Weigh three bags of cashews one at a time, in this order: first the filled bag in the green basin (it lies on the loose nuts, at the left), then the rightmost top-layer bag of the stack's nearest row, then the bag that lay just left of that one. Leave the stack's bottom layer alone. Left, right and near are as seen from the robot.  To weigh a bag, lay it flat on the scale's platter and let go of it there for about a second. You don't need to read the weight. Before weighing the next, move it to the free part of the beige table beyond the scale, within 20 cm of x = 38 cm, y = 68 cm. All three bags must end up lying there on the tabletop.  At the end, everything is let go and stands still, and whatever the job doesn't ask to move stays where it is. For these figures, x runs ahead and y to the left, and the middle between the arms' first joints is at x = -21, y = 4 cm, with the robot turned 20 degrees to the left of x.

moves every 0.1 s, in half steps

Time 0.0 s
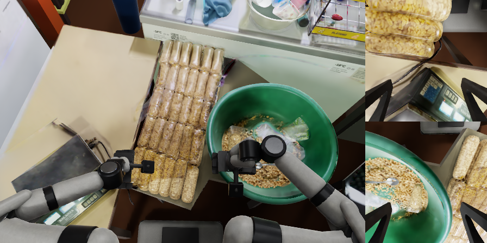C566 R539740315502600500400502504089e598676254 L446762316498600501500501400090e392674264

R520486498500504500500
R538474498500506497500
R571454497501510496500
R588440498501514496500
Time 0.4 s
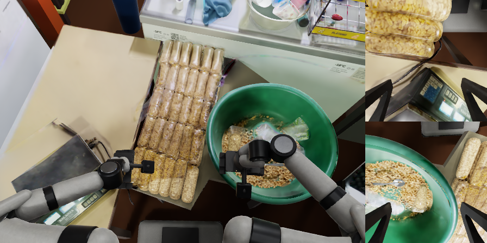C566 R547734313502600499400502507090e597666250 L446762316498600501500501400090e392674264

R607432501502518491500
R599432497501518493500
R596432495500518494500
R596432495501518496500
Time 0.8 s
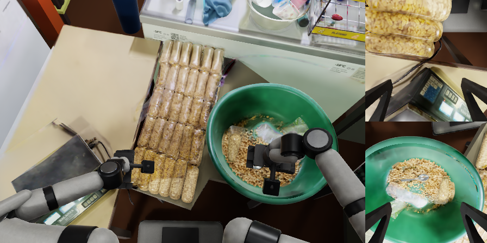C566 R566721312506600498402506519090e592650241 L446762316498600501500501400090e392674264

R595436493500516497500
R595436493500516497500e488480477
R583444494501514496500e492488485
R572448495501512496500
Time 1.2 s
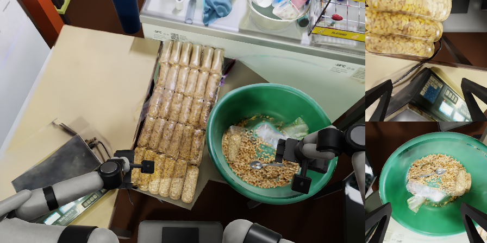C566 R583709311506600498404506529090e590645237 L446762316498600501500501400090e392674264

R539470497500506497500
R521492500500504494500
R505504497
R503504497
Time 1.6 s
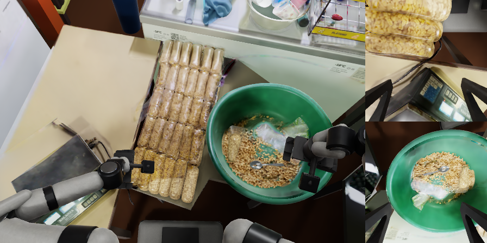C566 R587706311507600498405507531090e589644236 L446762316498600501500501400090e392674264

hold
hold
hold
hold
hold
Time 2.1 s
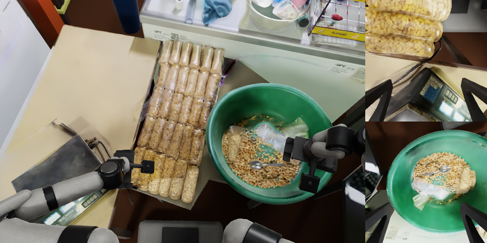C566 R587706311508600498405508530090e589644236 L446762316498600501500501400090e392674264

L525482511500498494477
L550464521500498487477
L578444532501498483489
L590436529500496482500e524496543
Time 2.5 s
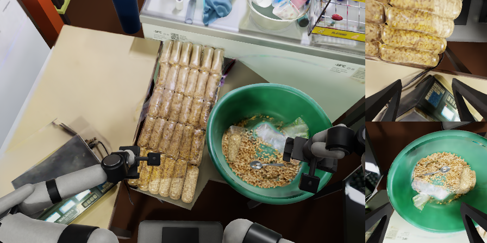C566 R587706311508600498405508530090e589644236 L456754320507600500503500400065e393675269

L598432533500498479500e528494550
L592430543504496480500
L574444539504496483500
L566462524502498486500
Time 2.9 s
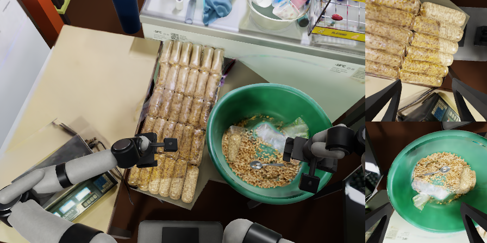C566 R587706311508600498405508530090e589644236 L474741327521598502505501400066e399676278

L556476521502496488500
L556482521502496488500e528504534
L557492516501496490500e531504534
L557492519502498491500
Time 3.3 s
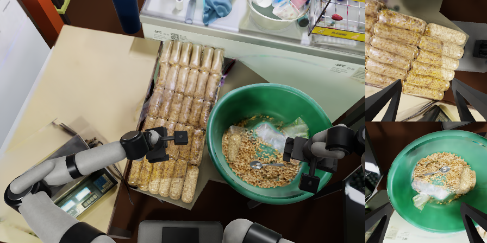C566 R587706311508600498405508530090e589644236 L484739331528596503508501400066e404679284

L562498516502498491500
L560506516502496491500
L559512513501496490500
L559510513501496490500
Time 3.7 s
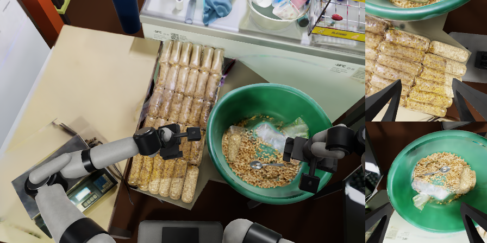C566 R587706311508600498405508530090e589644236 L496739335534594505510502401066e411686291

L558510515502496491500e538524527
L559510513502496491500e539520525
L559508513502496491500
L562506513501498490500
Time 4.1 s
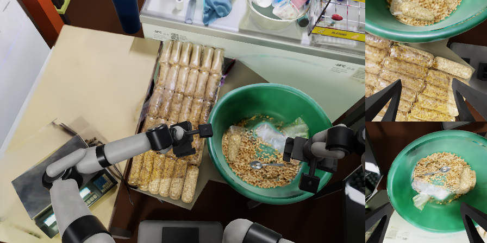C566 R587706311508600498405508530090e589644236 L508741337539592508513503401066e418691296

L561510512499496492500
L557510516502496491500
L559508513501496490500e541520516
L558508518502496491500e541514514
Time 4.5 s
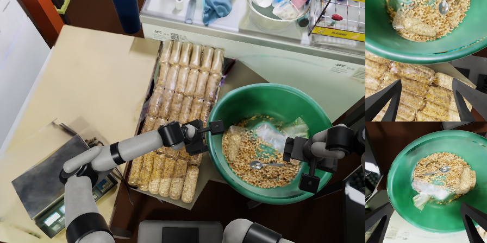C566 R587706311508600498405508530090e589644236 L518743341544589509517502401066e427697299

L561506515502496491500
L565506510502498488500
L562510513501498490500
L557510519502496491500
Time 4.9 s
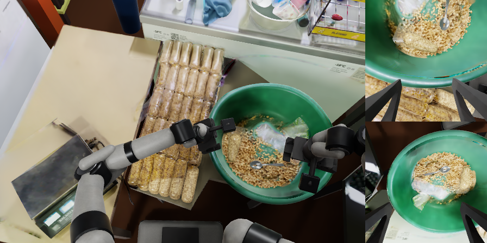C566 R587706311508600498405508530090e589644236 L530746343549587510519501402066e435701301

L561506518503496490500
L562506513503496490500e545510506
L560512516502492491500e546510505
L557518514502492494500
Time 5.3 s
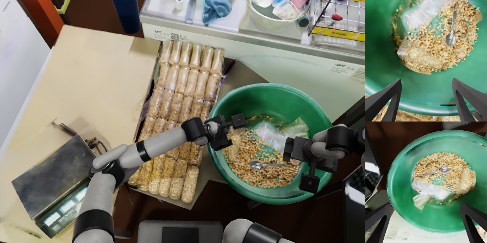C566 R587706311508600498405508530090e589644236 L541748348553584515524502403066e444705302

L555526510503490497500
L549536510502486501500
L538544511503480505500
L532548509504478508500
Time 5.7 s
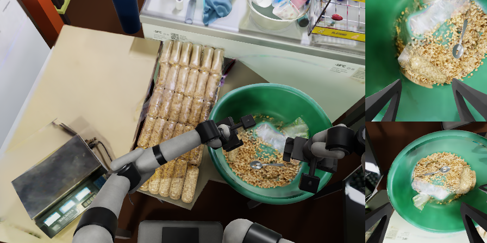C566 R587706311508600498405508530090e589644236 L549755350549584523535505407066e456711301

L522554505502476510500
L515554507504474511500
L509554505505472510500
L507556504505472510500
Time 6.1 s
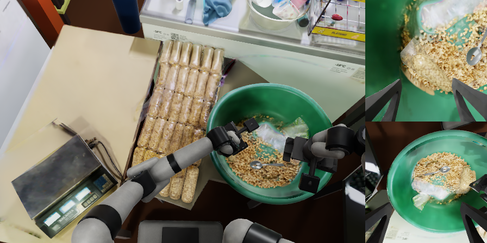C566 R587706311508600498405508530090e589644236 L551767352537586535552512415066e466719296

L507554504505474510500
L507544504505478507500e547538463
L510528503506482502500e541536464
L510518495500490500500
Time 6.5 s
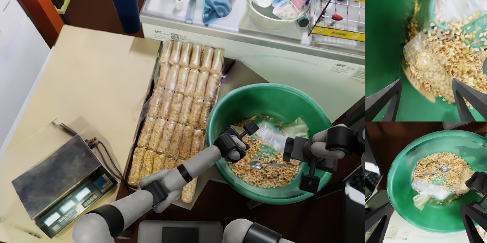C566 R587706311508600498405508530090e589644236 L552775353528586543563518424066e474725290

L505516497500494503500
L499516507505490504500
L502514504504490501500e523520475
L502514501503492500500e523522472
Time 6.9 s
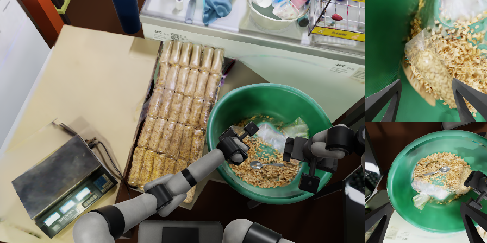C566 R587706311508600498405508530090e589644236 L551778355522585547567522429066e478727287

L507514495500494500500
L508510496
L504508501502494501500
L498508506503492503500e520512480
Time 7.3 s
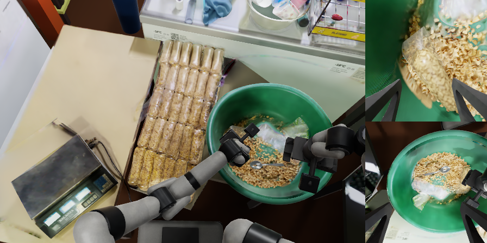C566 R587706311508600498405508530090e589644236 L552780355520585549569524431066e480729285

L500508503e519514477
L506506492
L507500495
L503496500
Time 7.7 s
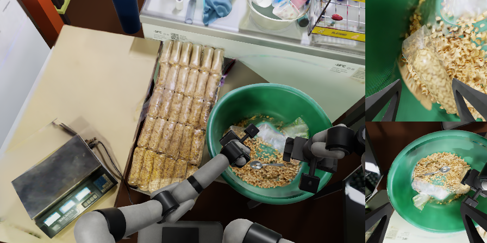C566 R587706311508600498405508530090e589644236 L552782354519585549569524432066e483730282

L502496501
hold
hold
L502518507497494495500
L504538514494488492500
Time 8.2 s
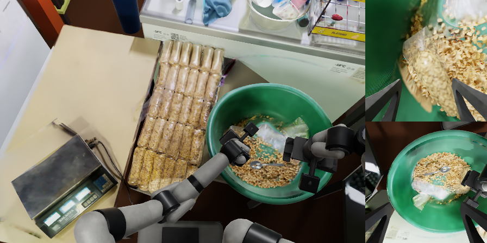C566 R587706311508600498405508530090e589644236 L552783356520585548572521434066e484730282

L507550511495488493500
L509546505495490496500e528490495
L512534505498494496500e526490493
L521528494497498495500
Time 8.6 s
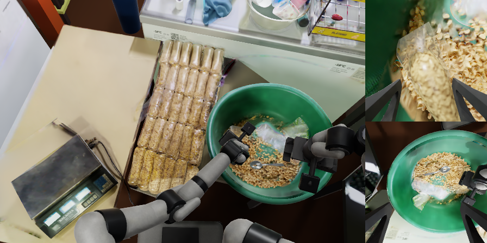C566 R587706311508600498405508530090e589644236 L553792358519586547577517438066e488727282

L516534490
L511534493
L510514498503500500460
L507500501501500498460
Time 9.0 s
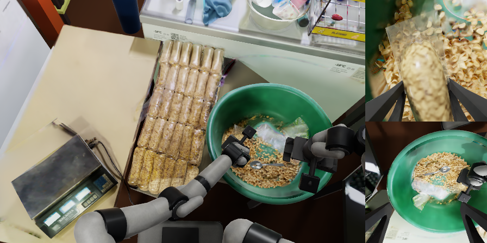C566 R587706311508600498405508530090e589644236 L556797356520586546577515438047e490724284

L499500502502500501466
L497502500502500501477e501508493
L497502500502500501477e501508493
L497502500502500501477
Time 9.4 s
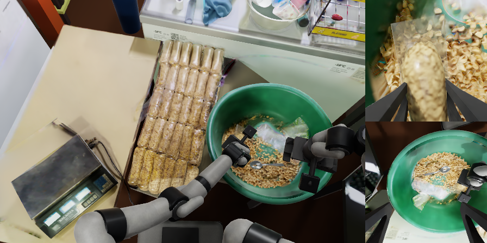C566 R587706311508600498405508530090e589644236 L556797357520586547577516438042e490724284

L497502500
L498502499
hold
hold
L491468498500506500490
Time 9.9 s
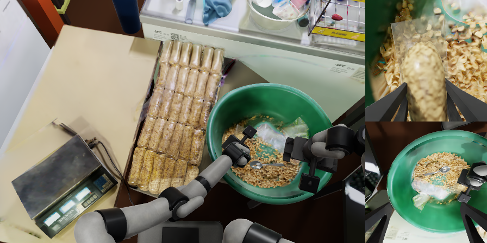C566 R587706311508600498405508530090e589644236 L556795356520586547576516437042e489725284

L486432498500512500490
L484406494496520499490
L491390492493528496490
L502388491492532491490
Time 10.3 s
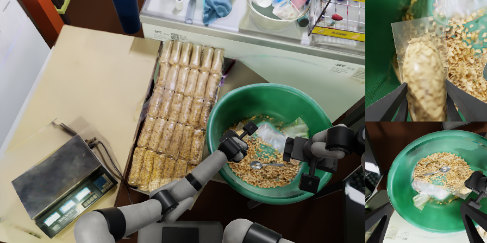C566 R587706311508600498405508530090e589644236 L553778354528588539565512425041e481729284

L508394491491534489490
L510404485491536489490
L509404484491536489490
L506438492495522493490
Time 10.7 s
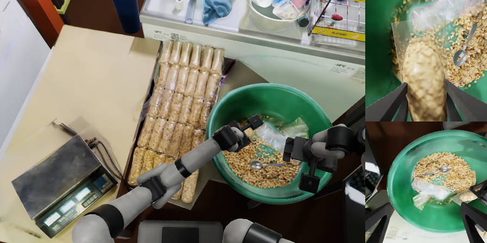C566 R587706311508600498405508530090e589644236 L555759351542588524547502412041e473722293

L503474500501506498490
L504498495
L504500495
L504496498
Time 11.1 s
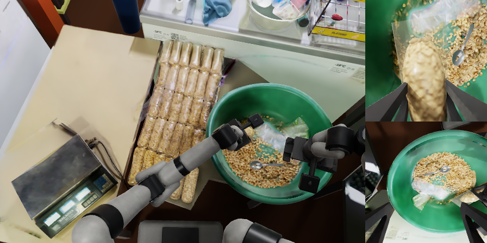C566 R587706311508600498405508530090e589644236 L555758350542588523546501411041e471721294

L504496498
L504496498
L503496500
L503496500
L503496500
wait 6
L474482497498510499490
L447464495498518499490
L411450503502522501490
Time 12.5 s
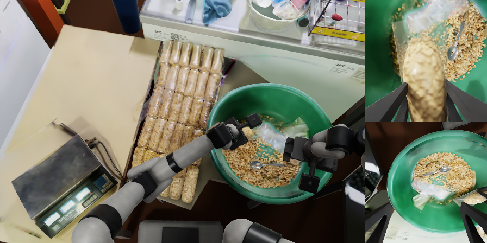C566 R587706311508600498405508530090e589644236 L550752348547587518536499407041e463717297

L394448505502526501490
L386442505502528501490
L388438505503528500490
L392436503504528498490
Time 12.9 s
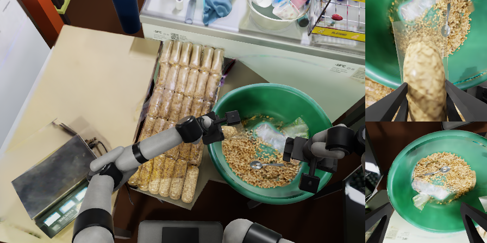C566 R587706311508600498405508530090e589644236 L530740347550586507516499401041e439705301

L391436505504526495490e378412483
L405450507503520497490e400426476
L419460510504514498490
L435472503503512497490
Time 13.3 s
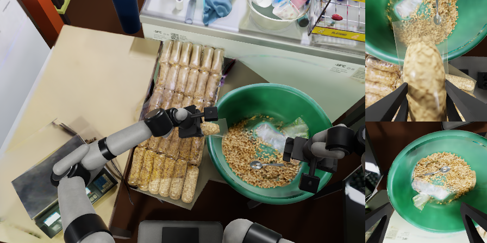C566 R587706311508600498405508530090e589644236 L514731347553585500501499400041e420693297

L437480497503508497490
L435490500
L436498496500502497490
L437510494
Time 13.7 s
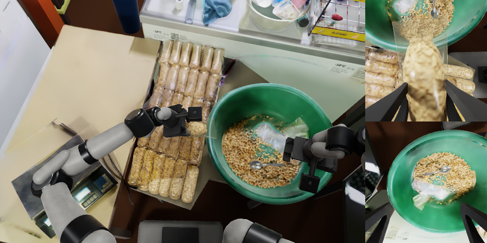C566 R587706311508600498405508530090e589644236 L502728346554584500498501400041e410690291

L434516494500498497490
L437518494500496497490
L437522494501494498490
L439522495501492498490
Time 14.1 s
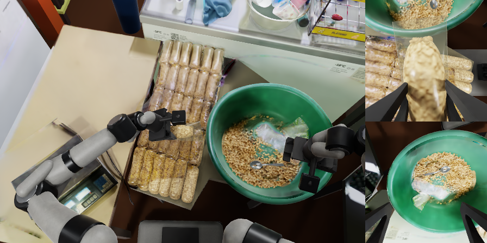C566 R587706311508600498405508530090e589644236 L490732344556583500500500400041e401690283

L439522495501492498490
L437522497501494498490
L439522495501494498490
L437522497501492498490
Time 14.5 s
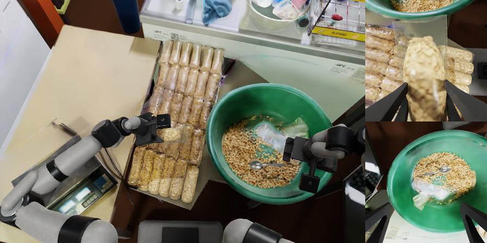C566 R587706311508600498405508530090e589644236 L479736343557582503504500400041e394688275

L439522495501492498490
L437522494501494498490e474464457
L438522492501494498490e478460458
L434520497501492498490
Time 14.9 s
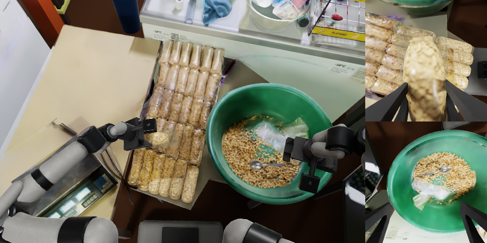C566 R587706311508600498405508530090e589644236 L468740341559580505507500400041e389683267

L432522500503492500490
L432524497500492500490
L436522496500492500490
L434518497502490501490
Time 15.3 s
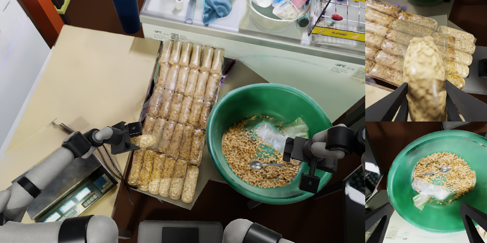C566 R587706311508600498405508530090e589644236 L457744339560580507512500401040e387678260

L436518496502490501490
L434518494502488504490
L434518491500488506490
L434516489500488506490
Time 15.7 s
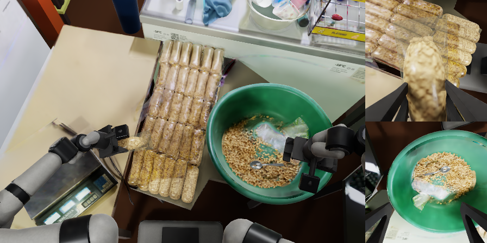C566 R587706311508600498405508530090e589644236 L445747338558581512519501402040e386671255

L432516490500486506490
L434514489501484508490
L434512489502484510490
L435510487502484510490
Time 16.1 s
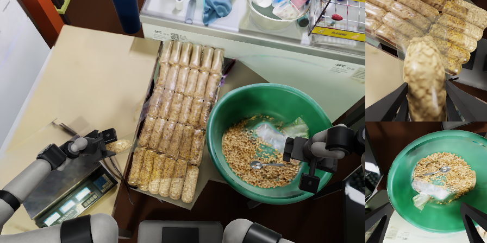C566 R587706311508600498405508530090e589644236 L433749336552583518529503404040e387665251

L435510487502484507490
L434510489502482507490
L432510487502482510490
L435510487504484508490
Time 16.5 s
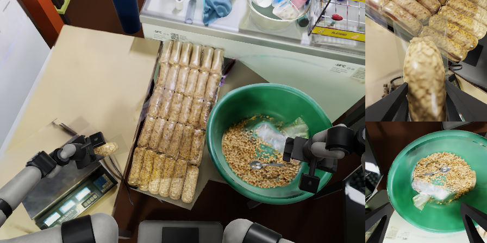C566 R587706311508600498405508530090e589644236 L422751333546585525540505408040e388660247

L435510487502484507490
L432510487502482507490
L434508489505482507490
L435508487505482507490
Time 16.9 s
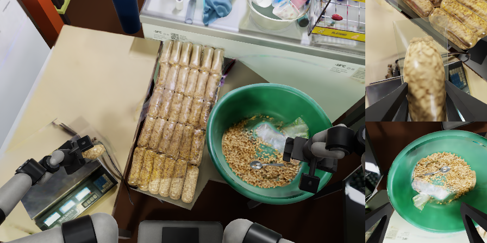C566 R587706311508600498405508530090e589644236 L410754331540586531550508414040e389656245

L434510486505484507490
L435508487505484507490
L434508486505482507490
L435510487505482507490
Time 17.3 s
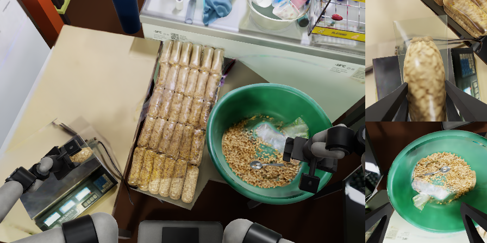C566 R587706311508600498405508530090e589644236 L398756328533587538559513420040e390654244

L435514487503484505490
L441522487503484503490
L445526488503484503490
L454530490503488503490
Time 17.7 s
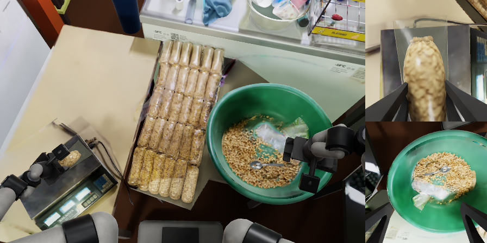C566 R587706311508600498405508530090e589644236 L387761325526587542567515428040e390655244

L465526494503490503490
L477522496502492501490
L483520496
L483516499502496501490
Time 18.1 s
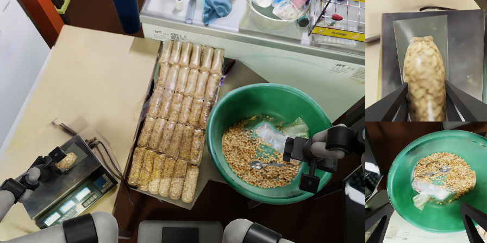C566 R587706311508600498405508530090e589644236 L382765324524587544570516431040e389658245

L486514498502496501490
L487512497500496500490
L488510498
L488508498503496500490
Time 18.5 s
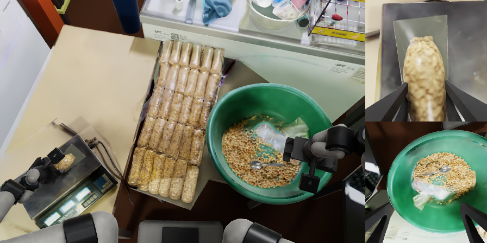C566 R587706311508600498405508530090e589644236 L380767324523587544572516433040e389660246

L491508498
L491506498
L493500499500498500527
L496494502502500501528
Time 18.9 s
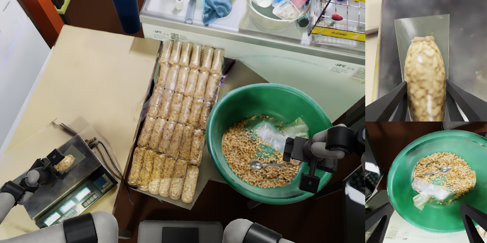C566 R587706311508600498405508530090e589644236 L380769324523586545573515434054e388661246

L496494502502500501522
L496496499
L496498499
L496498499
L496498499
L496498499
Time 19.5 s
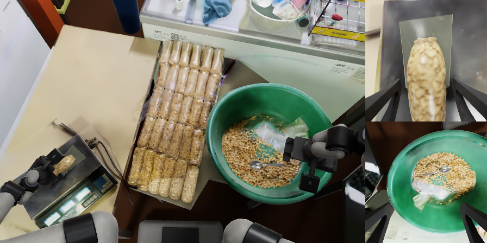C566 R587706311508600498405508530090e589644236 L380768324522586545573516434066e388660246

L496498499
hold
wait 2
L492500491503500490500
L486502480508500478500
